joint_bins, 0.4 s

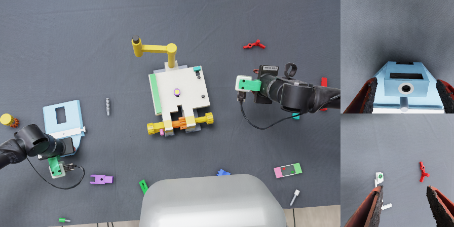R joints 33 127 -50 -41 -76 0, 473 -247 189, 54 10 -84, 84 -17 52, 44. L joints -14 114 -64 23 72 118, 344 389 37, 1 0 -100, -12 99 0, 65. Camera 169 47 1035, 26 -3 -97, -10 -99 0

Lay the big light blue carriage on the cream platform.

128 128 128 128 128 128 115 130 129 127 130 127 128 166
